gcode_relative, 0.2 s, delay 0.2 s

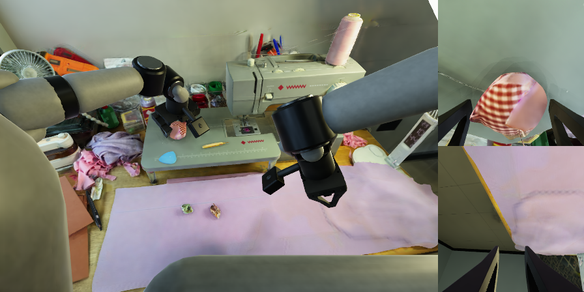R 299 -167 151, -17 -47 -86, 98 -11 -13, 25. L 561 188 113, 17 18 -97, -72 69 1, 75. Base. Camera 65 60 545, 70 0 -72, 0 -100 0

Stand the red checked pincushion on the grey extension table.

T1 G91 G1 X0.0 Y0.0 Z0.0 A0.0 B0.0 C0.0 S26.4
T2 G91 G1 X0.9 Y-5.5 Z9.6 A-0.1 B-0.7 C-0.8 S76.2
